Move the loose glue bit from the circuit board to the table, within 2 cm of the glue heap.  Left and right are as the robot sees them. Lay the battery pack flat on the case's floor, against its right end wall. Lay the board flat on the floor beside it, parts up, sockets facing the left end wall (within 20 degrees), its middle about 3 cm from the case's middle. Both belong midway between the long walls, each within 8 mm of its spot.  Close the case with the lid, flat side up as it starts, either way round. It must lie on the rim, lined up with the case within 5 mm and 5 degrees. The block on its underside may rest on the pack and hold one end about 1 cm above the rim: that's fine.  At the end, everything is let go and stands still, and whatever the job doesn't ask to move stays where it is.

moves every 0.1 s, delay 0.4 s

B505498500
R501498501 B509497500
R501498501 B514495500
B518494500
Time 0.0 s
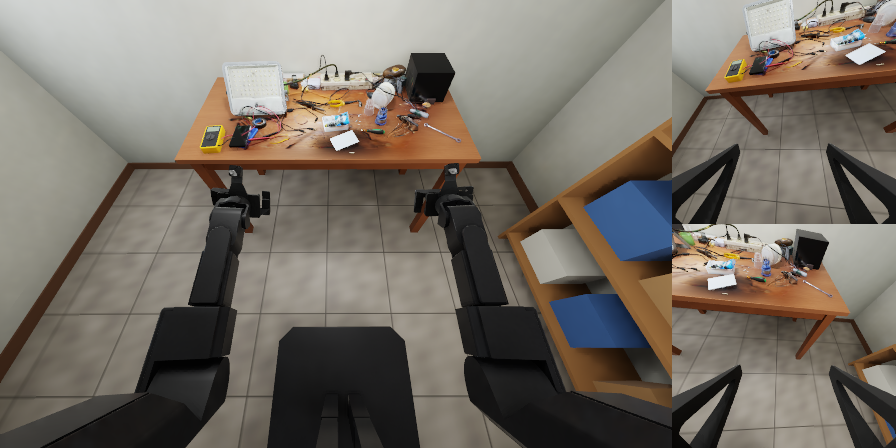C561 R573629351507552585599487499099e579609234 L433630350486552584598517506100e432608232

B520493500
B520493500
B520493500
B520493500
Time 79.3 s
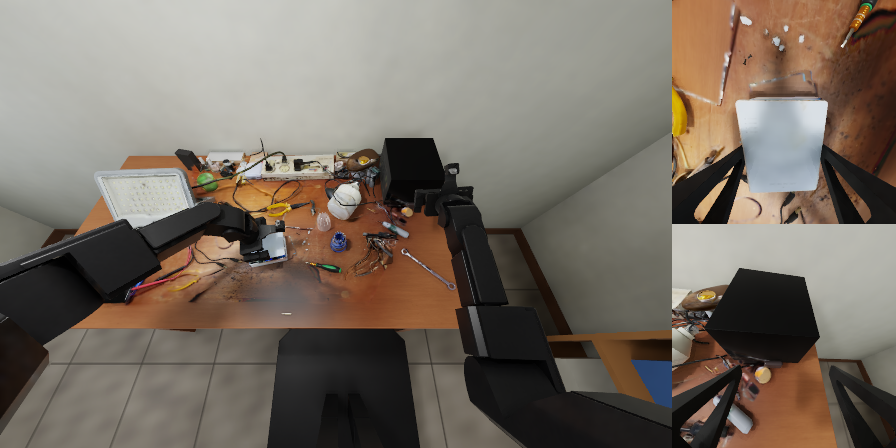C560 R575627352509552585599487498099e580607235 L445659321520598506521502402082e396568271

L499502498
hold
hold
L500501499500500500516
L500501499501500500516
L500500499500500500511
L501500497
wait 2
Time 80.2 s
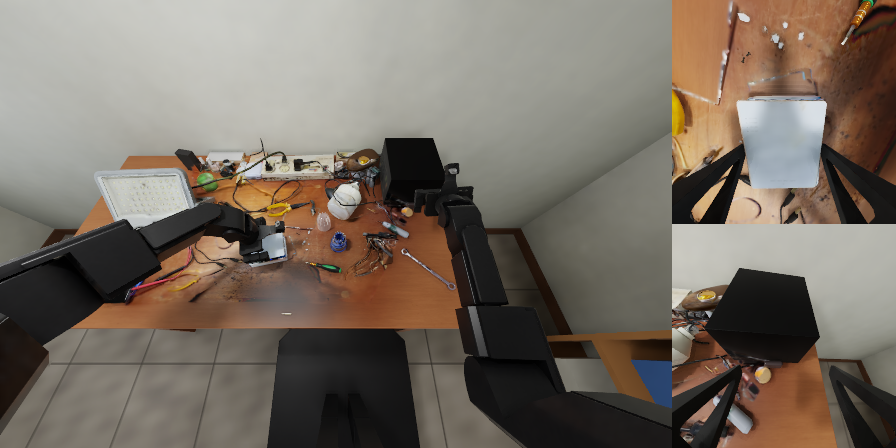C560 R575627352509552585599487498099e580607235 L445660321520598507521502402090e396568271

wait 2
L499493502501500499500
L498487504
L501476505502501499500
L499469506503501499500
L499454506503500499505
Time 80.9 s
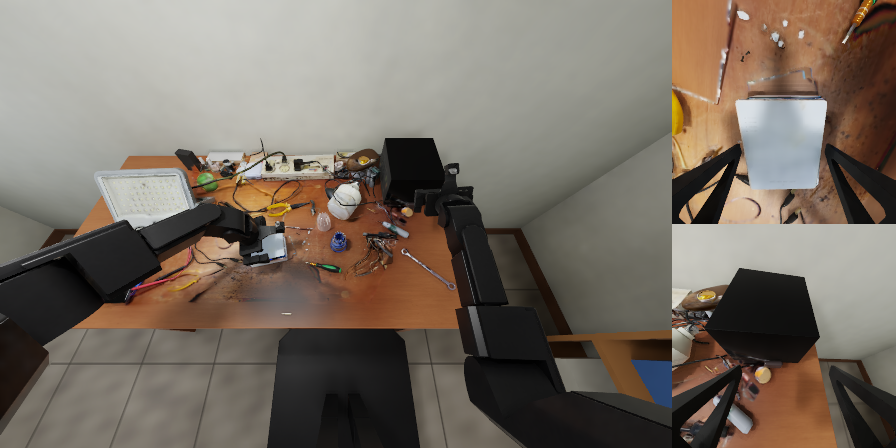C560 R575627352509552585599487498099e580607235 L445660321520598506521502402096e395568270

L500441507502500500505
L501455510504501499500
L503476512505501499500
L501493506
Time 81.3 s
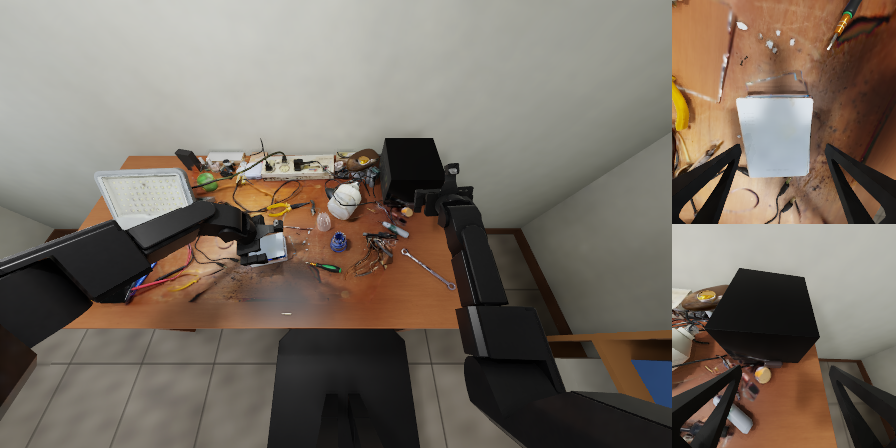C560 R575627352509552585599487498099e580607235 L445654318520598504521500402097e393566269

L501495505
L500495505
L500495505
L501496503
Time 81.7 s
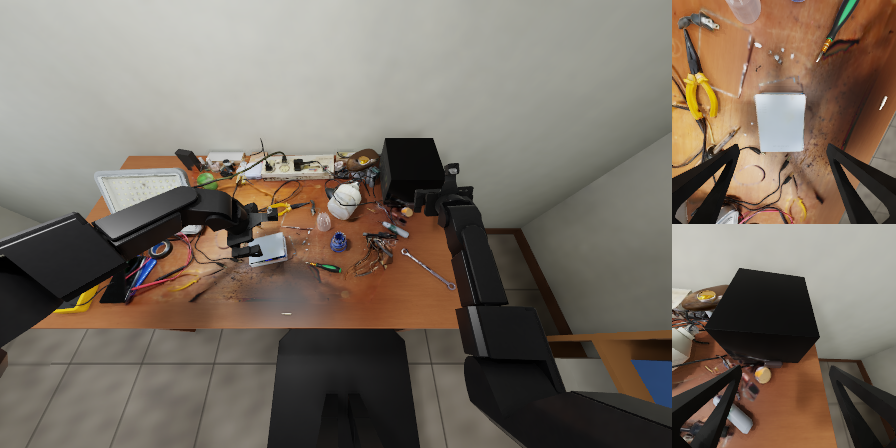C560 R575627352509552585599487498099e580607235 L444642319520598505522501402100e388561267

L501496503
L500497503
L499498503
L500498502
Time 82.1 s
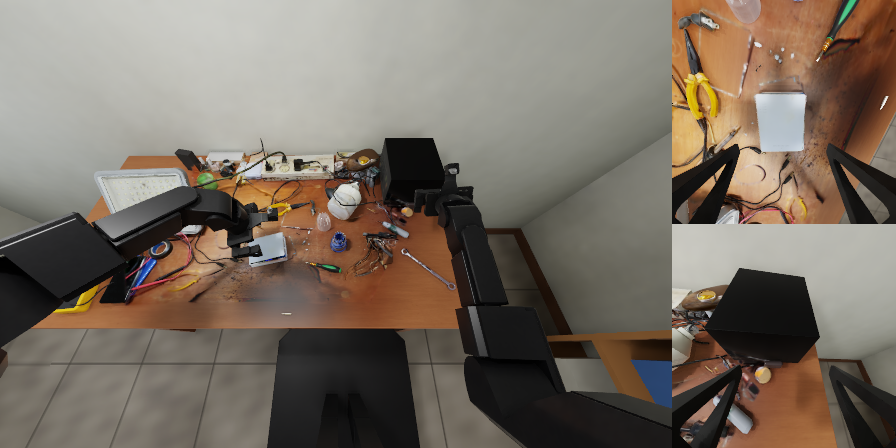C560 R575627352509552585599487498099e580607235 L445642320520598506521501402100e388561267

L500499502
hold
hold
hold
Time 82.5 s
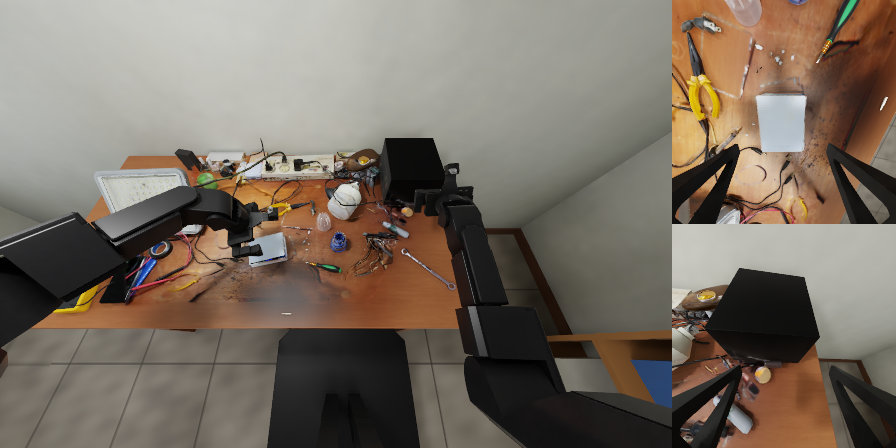C560 R575627352509552585599487498099e580607235 L445642320520598506521502402100e388561267

hold
hold
hold
hold
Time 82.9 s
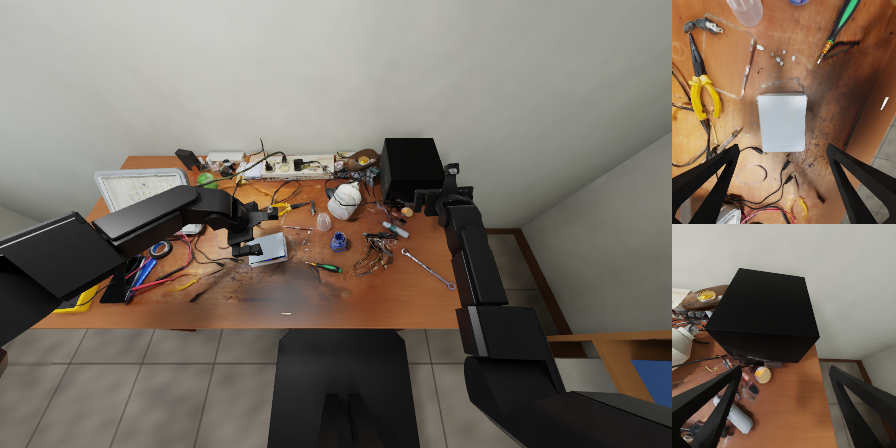C560 R575627352509552585599487498099e580607235 L445641320520598506521502402100e388561267

hold
hold
hold
hold
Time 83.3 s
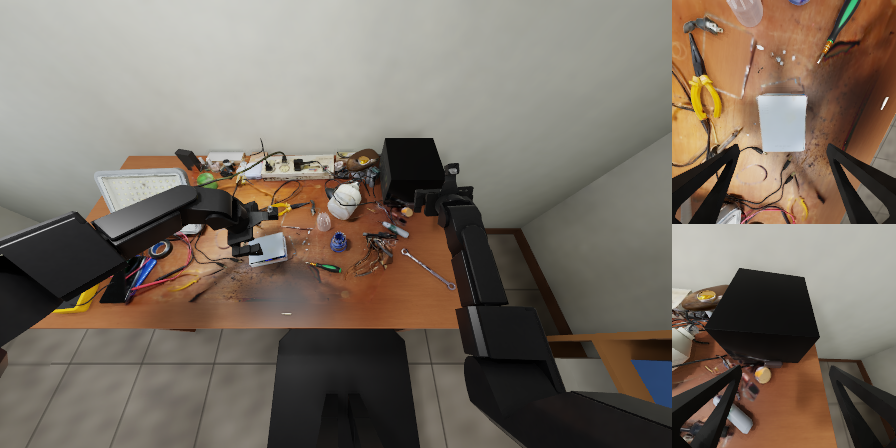C560 R575627352509552585599487498099e580607235 L445641320520598506521502402100e388561267

hold
hold
hold
hold
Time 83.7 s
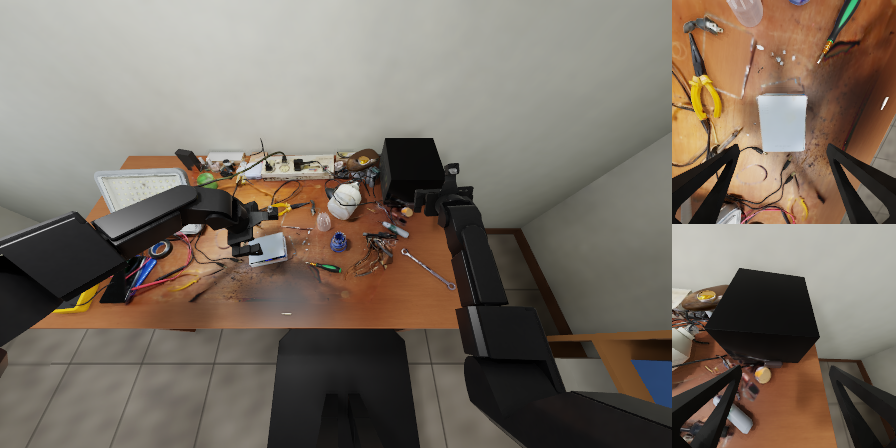C560 R575627352509552585599487498099e580607235 L445641320520598506521502402100e388561267

done
